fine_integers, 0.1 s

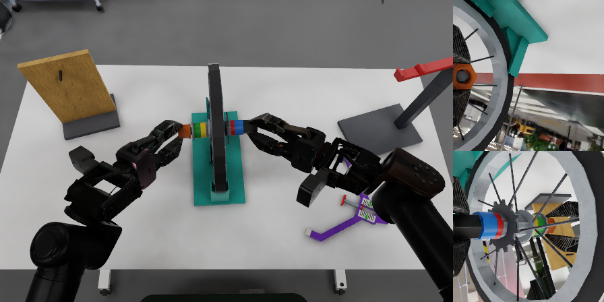R 544 -44 163, 50 84 -22, 36 3 93, 28. L 527 119 162, 76 -54 -36, 45 3 89, 28. Camera 154 26 861, 43 -2 -90, 1 -100 3
54363,-4366,16349,9511,21428,18626,2814,52704,11850,16233,16035,11438,4468,2766

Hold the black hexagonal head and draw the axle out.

54499,-4606,15977,6723,19501,18944,0,52752,12057,16408,16668,13150,2702,0
